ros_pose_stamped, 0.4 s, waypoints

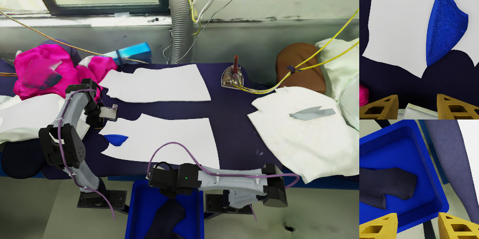R 45 -13 147, 15 27 -95, 93 -38 4, 34. L 335 333 125, 2 -2 -100, -100 -9 -2, 33. Camera -124 -48 955, 51 0 -86, 3 -100 2
right_pose: {position: {x: 0.0452, y: -0.0131, z: 0.1470}, orientation: {x: -0.817, y: -0.554, z: -0.141, w: 0.071}}
right_gripper: {position: 0.0341}
left_pose: {position: {x: 0.3348, y: 0.3325, z: 0.1250}, orientation: {x: -0.738, y: 0.675, z: -0.016, w: 0.001}}
left_gripper: {position: 0.0334}

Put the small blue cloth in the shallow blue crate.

right_pose: {position: {x: 0.1522, y: -0.0734, z: 0.1863}, orientation: {x: -0.896, y: -0.407, z: -0.160, w: 0.071}}
right_gripper: {position: 0.0344}
left_pose: {position: {x: 0.3252, y: 0.2895, z: 0.0795}, orientation: {x: -0.728, y: 0.686, z: 0.002, w: -0.004}}
left_gripper: {position: 0.0342}
